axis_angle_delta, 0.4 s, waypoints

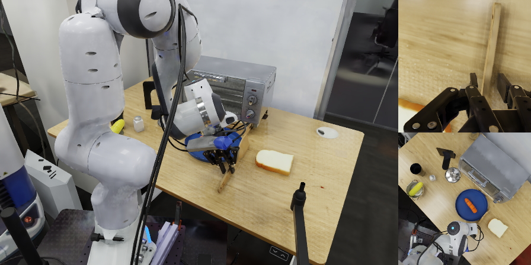R 303 -285 34, -12 -35 -93, 29 88 -37, 32. Camera -505 -272 736, 82 9 -56, 11 -99 0

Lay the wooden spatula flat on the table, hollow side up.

position: 0.4 -0.7 -1.1; rotation: -0.52 -0.33 -0.79 0.8; gripper: 3.2
